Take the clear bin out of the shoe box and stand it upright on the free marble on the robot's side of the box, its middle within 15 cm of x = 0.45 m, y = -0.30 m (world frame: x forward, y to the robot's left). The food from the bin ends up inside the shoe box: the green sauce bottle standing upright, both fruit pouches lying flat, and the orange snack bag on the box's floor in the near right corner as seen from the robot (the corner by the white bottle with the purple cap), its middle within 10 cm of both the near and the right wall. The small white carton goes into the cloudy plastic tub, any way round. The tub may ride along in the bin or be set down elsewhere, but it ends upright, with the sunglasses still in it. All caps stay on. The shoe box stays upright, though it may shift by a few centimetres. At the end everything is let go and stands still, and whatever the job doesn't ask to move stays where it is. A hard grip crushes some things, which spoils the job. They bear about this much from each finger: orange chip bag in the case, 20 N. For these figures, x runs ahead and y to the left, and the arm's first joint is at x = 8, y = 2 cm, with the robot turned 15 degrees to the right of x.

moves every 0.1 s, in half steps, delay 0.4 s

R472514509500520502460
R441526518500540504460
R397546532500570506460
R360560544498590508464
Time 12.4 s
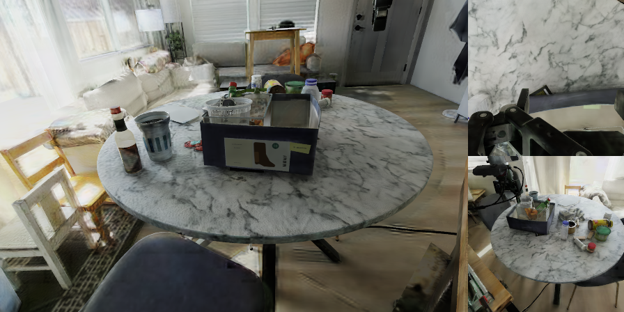C529 R578510401511599506460510409088e650416311

R340570556498602508474
R331576565496608508483
R329578567496610510493
R329576569496610510500
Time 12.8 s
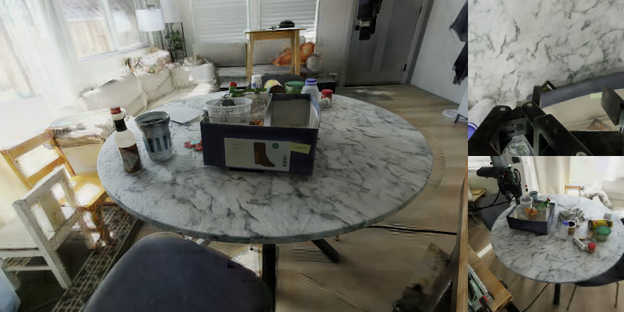C529 R571514402510599505441510420062e645416315

R337570566496606510500
R345564560496600510500
R372550549496580508500
R396536538498562506500
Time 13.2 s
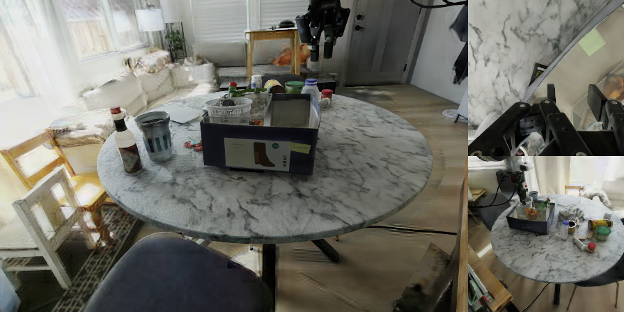C529 R549525408506600501408506462040e627417330

R431518525498538504500
R457504516498522504500
R476494509498512504500
R484492505498508504500
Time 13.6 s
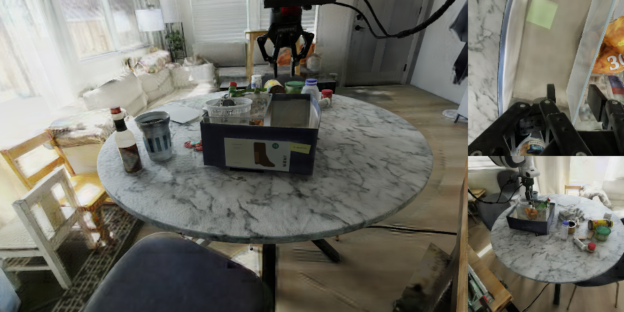C529 R529535415502600498400502507040e612423342

R488492502498506502500
R490494502
R494496502
hold
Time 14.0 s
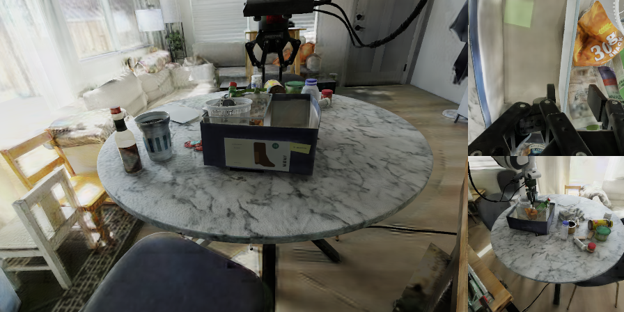C529 R524537418501600498402501518040e607426346

hold
hold
hold
hold
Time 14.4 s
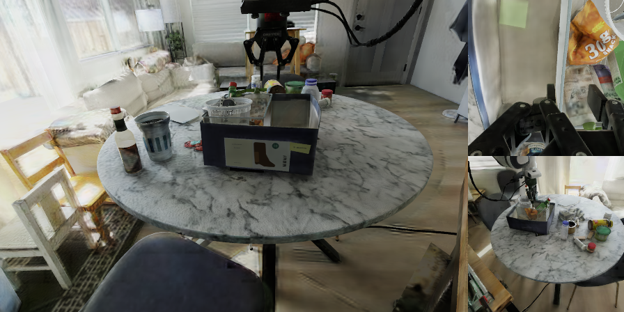C529 R522536418499600498402500520040e607426346

hold
hold
hold
R500528494
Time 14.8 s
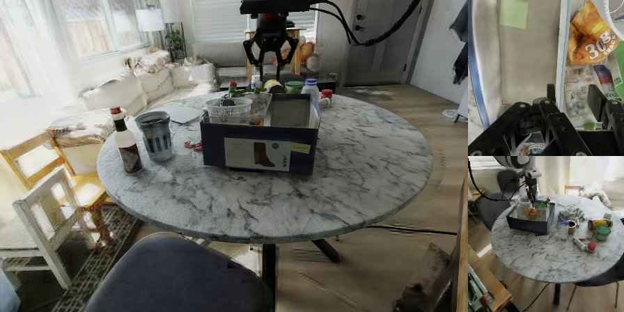C529 R522536418500600497402500521040e607427346

R498556490500502500500
R498576488
R496588490
R498584492
R500574496
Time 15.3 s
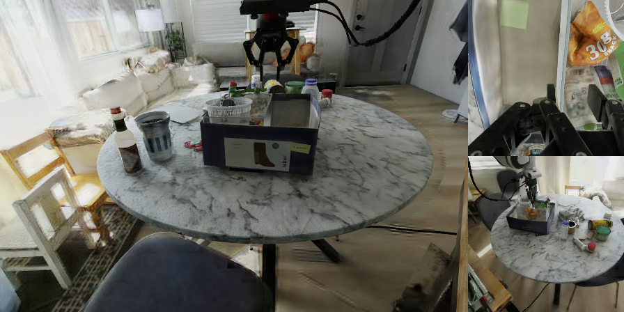C529 R522537418500600497402501521040e606427346

R500562498
R500554498
R500536498
R500522498
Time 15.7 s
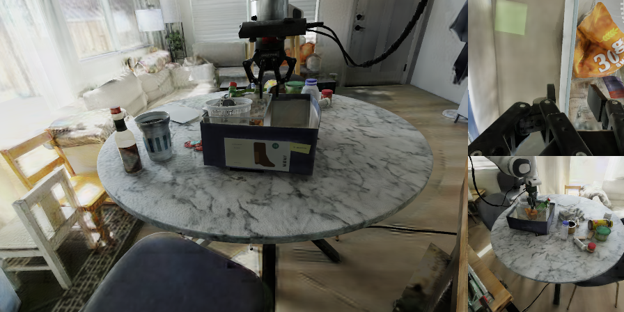C529 R522548416502600496402502521040e603430349

R502508498
hold
hold
hold
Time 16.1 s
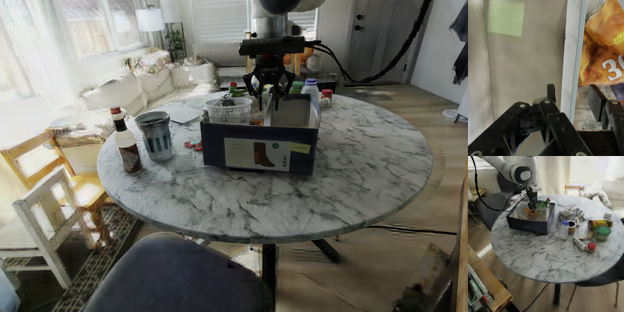C529 R522557416502600496402503522040e600432351

R502500496
R504498494
R504496494
R504494494
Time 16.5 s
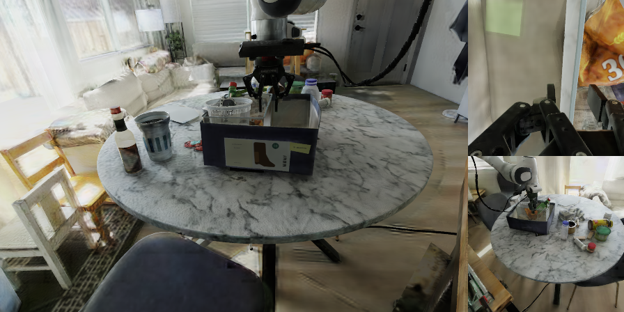C529 R521557417501600496402502522040e600433351

R504494496
R502496498
hold
hold
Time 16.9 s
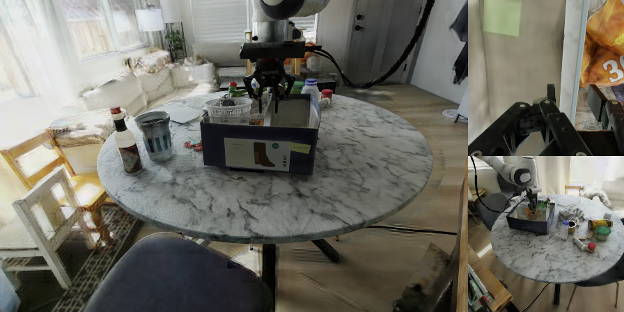C529 R522558416500600497402501522040e600432351

hold
hold
R498502502500502500460
R498502502500502500460
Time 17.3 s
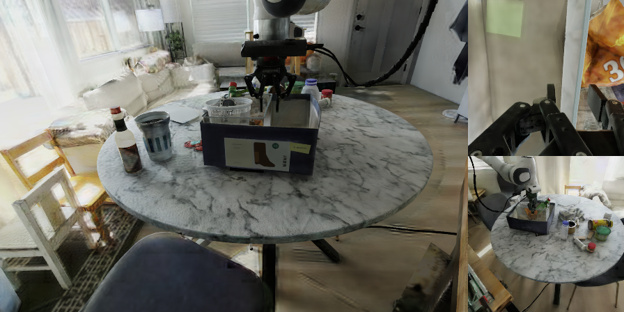C529 R522557416500600497402501522040e601432350

R498502502500502500463
R498502502500502500472
R498502502500500500482
R498502502500500500492
hold
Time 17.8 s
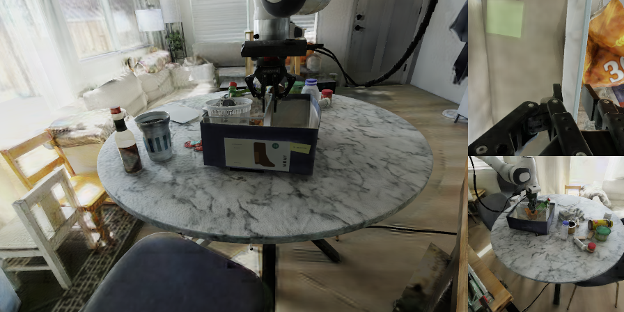C529 R522557416500600497402501522023e601432350

hold
hold
hold
hold
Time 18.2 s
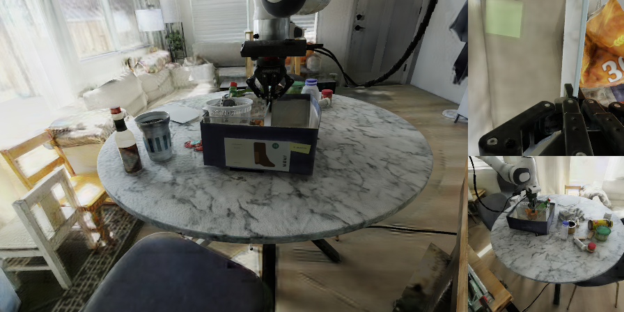C529 R522557416500600497402500522003e601432350

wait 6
R502478500
R506452500
R508420500
R510388498
R512348498
R514316499
R510300500
R508294500504500506496
R508322500506500506496
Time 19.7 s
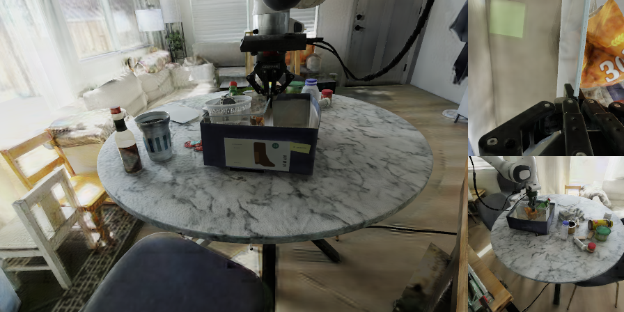C529 R522554416501600496403502522004e601431350

R506354500506500504496
R504398500504500504496
R502430502
R500448504
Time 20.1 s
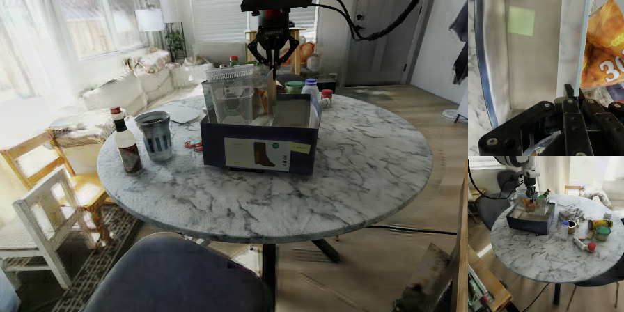C529 R524532415502600495403503523004e608426345

R500454506504500504496
R498452506506500504496
R498454506506500504496
R500462502
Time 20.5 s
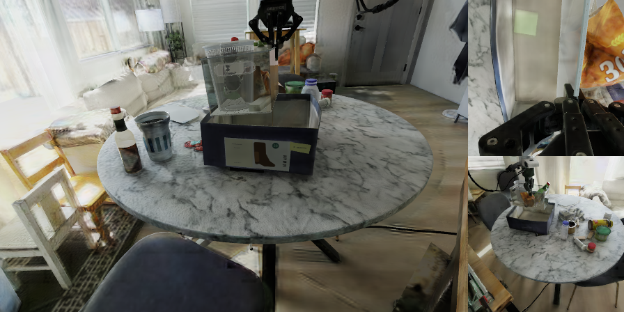C529 R525523415502600495403503523004e611423342

R504476500
R504492498
R504504500
R502512500
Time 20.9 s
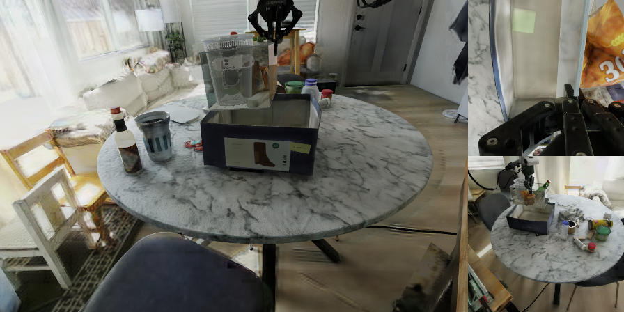C529 R524519416500600496403501523004e612423341

R502512500
R500510502
R498508502
R496504504
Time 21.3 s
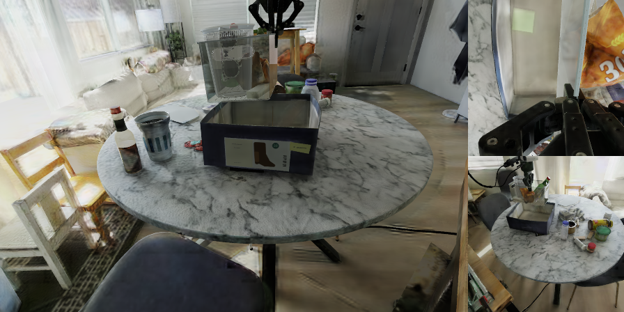C529 R525515415499600497403500523004e614422340

R494504504
R494502504
R494502504
R496500502
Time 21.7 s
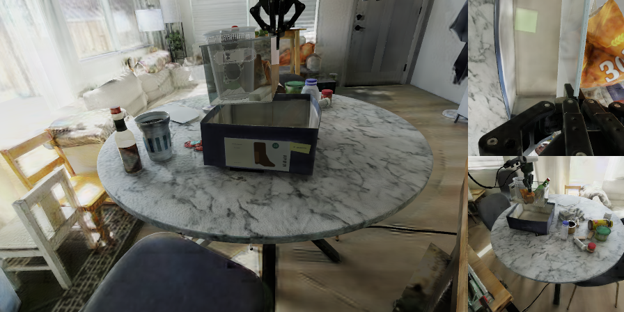C529 R525516415500600497403501523004e614422340

R496500502
hold
hold
hold
hold
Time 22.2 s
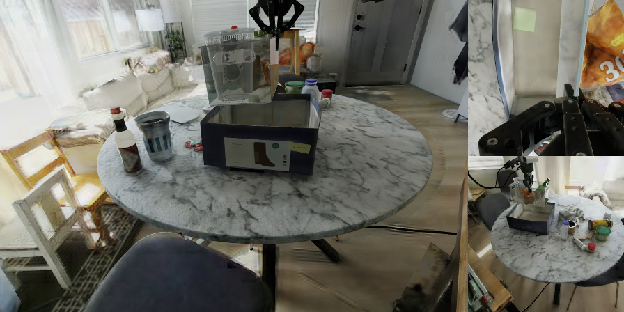C529 R525517416500600497403501523004e614422340

R536500503500504500496
R570500509500510500496
R618500513502518502496
R658494512504524502496
R680490507504526502496
R688486497504526504496
R684488491504526504496
R681490489506526504496
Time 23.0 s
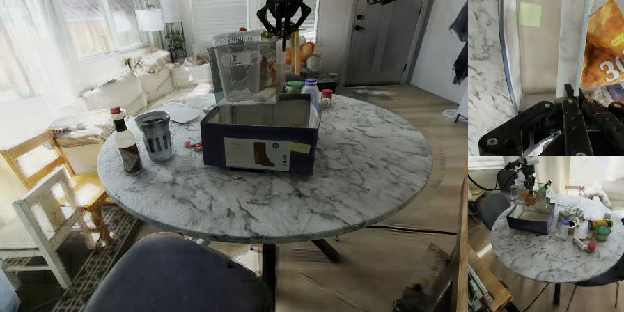C529 R532518419500600498404501528004e616421339

R677492489506524504496
R673492491506524506496
R671492491506526506496
R668490493506524506496
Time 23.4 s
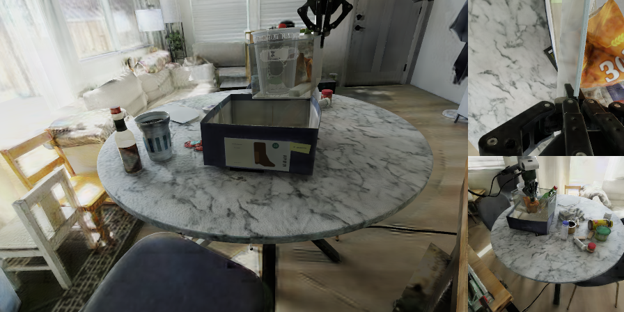C529 R558518423500600499409501541004e629417332

R668490495506524506496
R666490497508522506496
R656510498508522506496
R648528498508522506496
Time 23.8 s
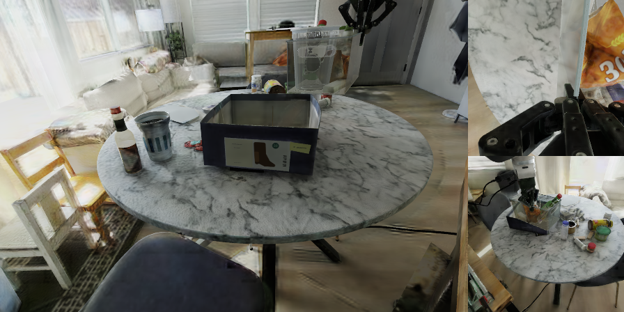C529 R584518425500600501416499554004e639415324

R608568494506514504496
R574600491504506504496
R534626489
R512640490
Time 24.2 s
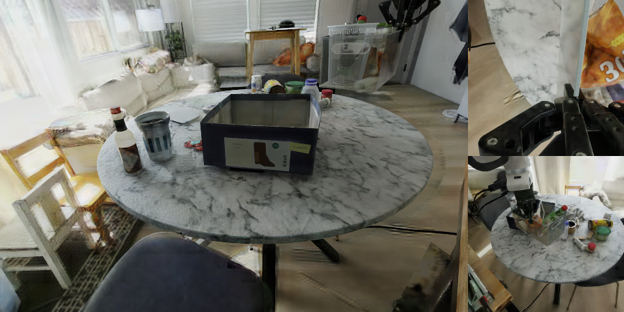C529 R610519427499600504425497566004e647415317

R502630496
R498616498
R496586502
R496560504
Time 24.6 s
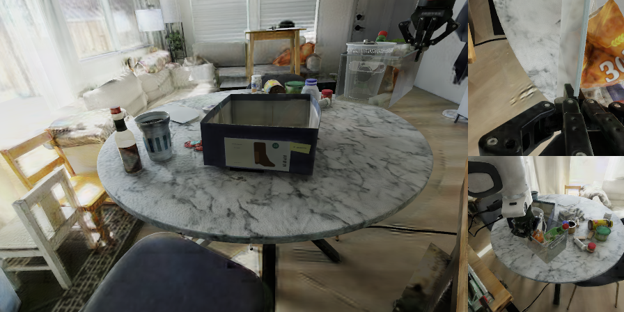C529 R622533426498600506429494571004e647415318

R496542504
R498534502
R498532500
R498534498
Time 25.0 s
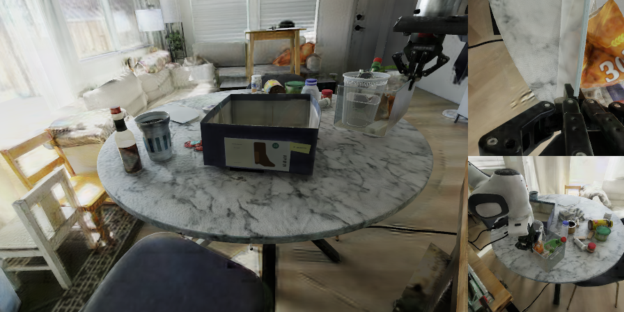C529 R622551426499600505429496570004e641416329

R498526496
R500516494
R500506494
R500500492
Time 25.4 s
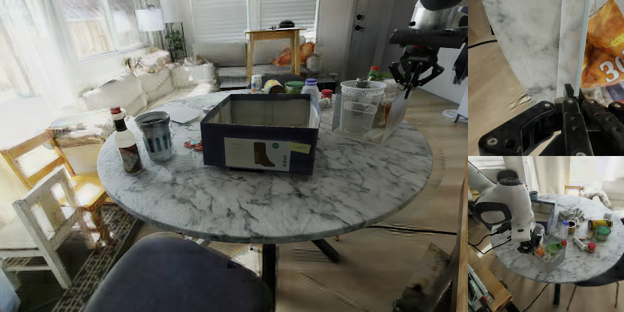C529 R622556427499600506428495570004e638416334

R500500492
R500500492
R500500492
R500500492
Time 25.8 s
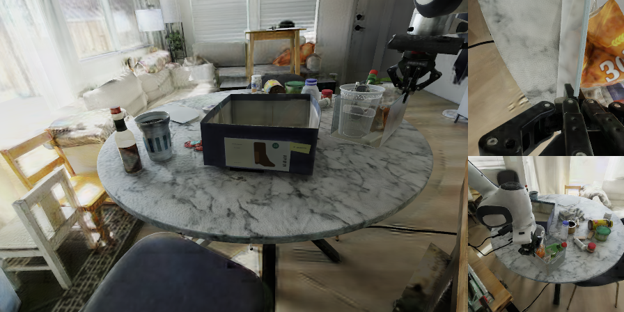C529 R622559427499600506428495570004e637417336

R498500492
R498500492
R498500492
R498500492
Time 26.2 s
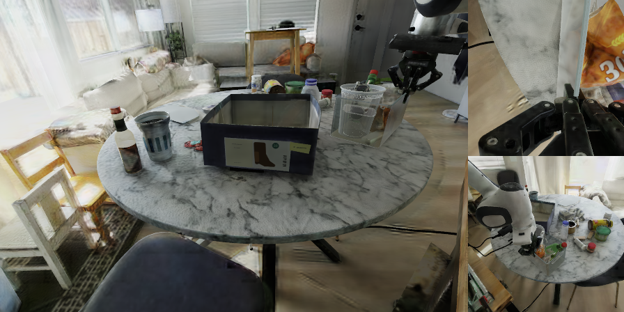C529 R622559427498600506428494569004e637417336

R498500494
R498500494
hold
hold
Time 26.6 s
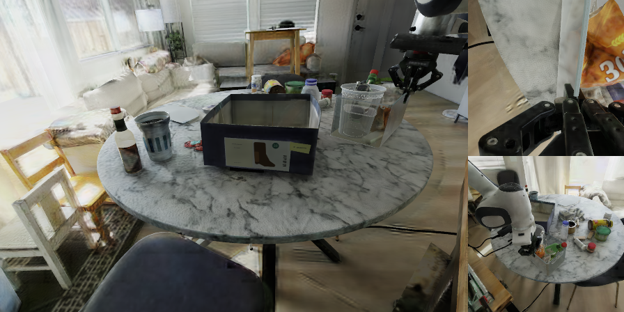C529 R622559427497600506428494569004e637417336

hold
hold
hold
R500500500500500498538
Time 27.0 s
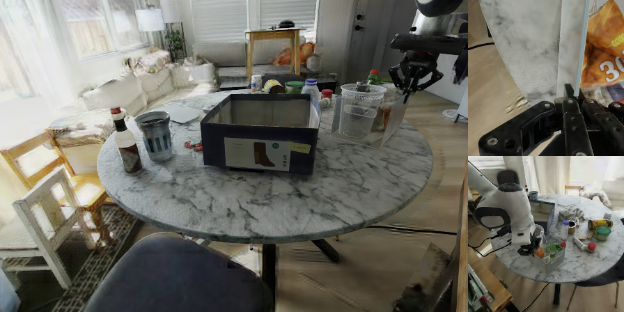C529 R622559426497600506428494569004e637417336

R500500500500500498538
R502500500500500498537
R504508496498500498527
R506514492496500496518
R508516492496500496509
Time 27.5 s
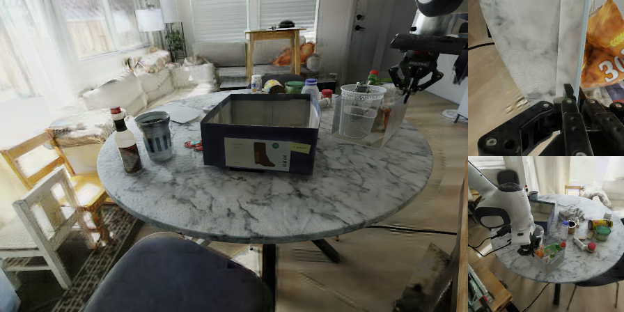C529 R622559426497600506428493569010e637417335

R506514496
R506512500
R506510502
R504506504
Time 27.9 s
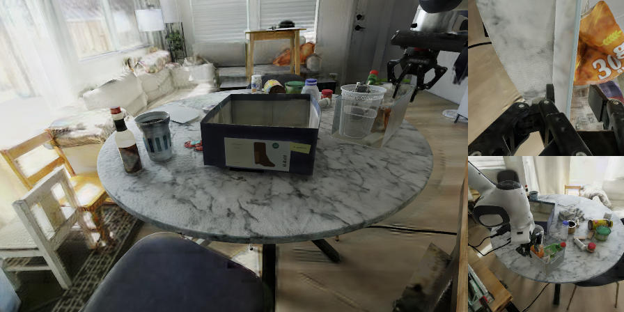C529 R621557426496600507428492569042e638416334

R504502506
R502498508
R500496508
R500462508
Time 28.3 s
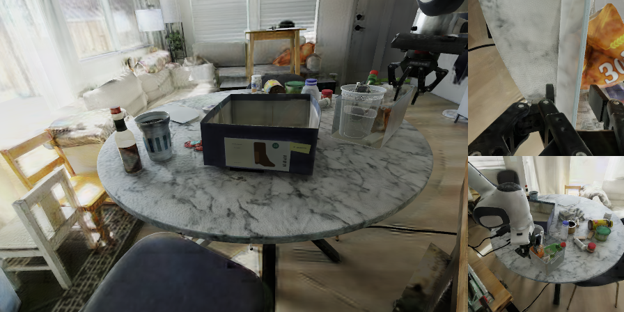C529 R622559425496600506428493569042e638417335

R500426504
R499400520498482510500
R499380536499464520500
R500402550497444530500
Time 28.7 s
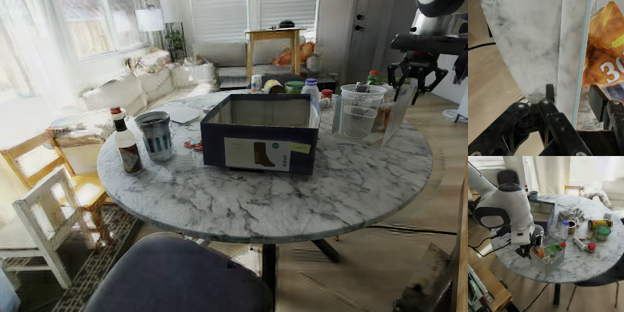C529 R622559426498600506428494569042e638417335

R496436550497440534500
R490466558497432536500
R484486555499436532500
R485494571497428534500
